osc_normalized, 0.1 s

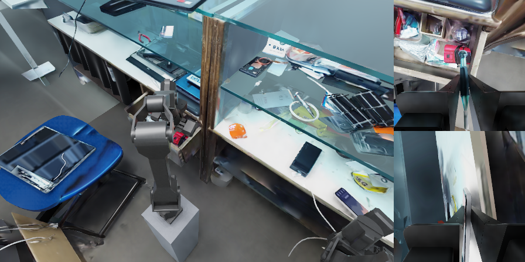R 350 -282 442, 85 -36 -38, -36 13 -92, 6. L 262 429 425, 30 11 -95, 22 -97 -4, 11. Camera -118 4 1126, 47 39 -79, 64 -77 0

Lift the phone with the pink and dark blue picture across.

[-0.041, 0.017, 0.066, -0.001, 0.014, 0.003, 1.00, 0.011, 0.137, -0.039, -0.024, 0.033, -0.044, 1.00]
